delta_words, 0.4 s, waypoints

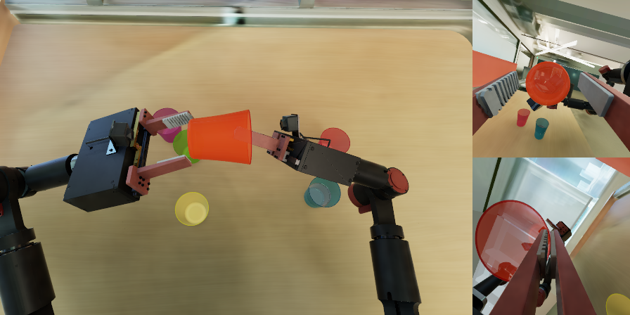R 25 361 167, -95 -27 18, -14 85 51, 3. L -62 330 144, 93 -34 13, 5 -26 -97, 70. Camera 682, 4 94 34, 100 -4 0

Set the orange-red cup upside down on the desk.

R away 1 close 3 L right 18 tipaway 0 close 6
